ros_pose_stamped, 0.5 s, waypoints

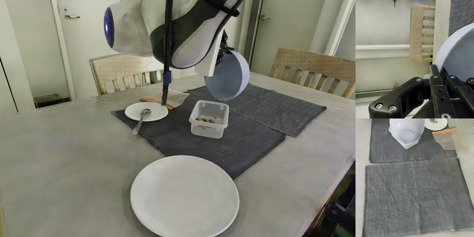R 566 -6 218, -8 -98 -18, 0 18 -98, 5. Camera 192 511 323, 66 -59 -47, -65 -76 5
pose: {position: {x: 0.5659, y: -0.0056, z: 0.2181}, orientation: {x: -0.026, y: -0.767, z: 0.641, w: 0.030}}
gripper: {position: 0.0055}

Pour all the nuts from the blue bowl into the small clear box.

pose: {position: {x: 0.5245, y: -0.0715, z: 0.2085}, orientation: {x: -0.038, y: -0.865, z: 0.500, w: 0.021}}
gripper: {position: 0.0003}
